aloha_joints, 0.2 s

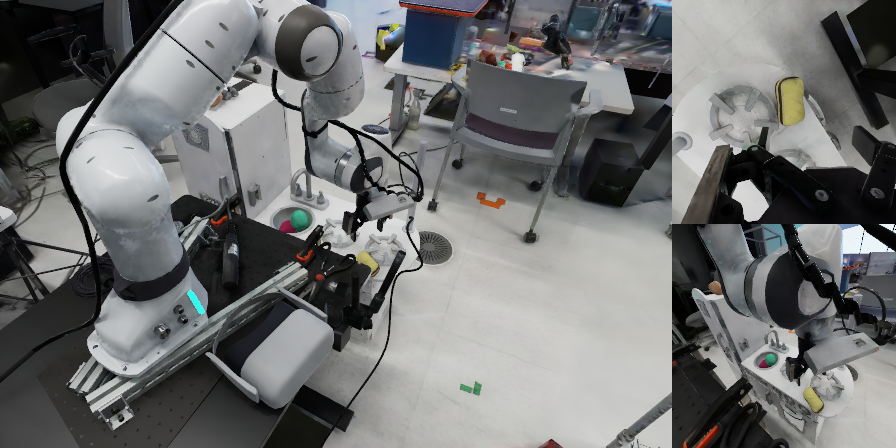R joints -21 52 2 -113 -12 164 -67, 531 -165 156, -4 -1 -100, -86 51 3, 87. Camera -253 -527 984, 63 38 -67, 51 -86 0
[-0.372, 0.912, 0.043, -1.971, -0.211, 2.857, -1.174, 1.00]

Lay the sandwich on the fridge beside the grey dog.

[-0.396, 0.974, 0.056, -1.931, -0.219, 2.908, -1.204, 0.99]
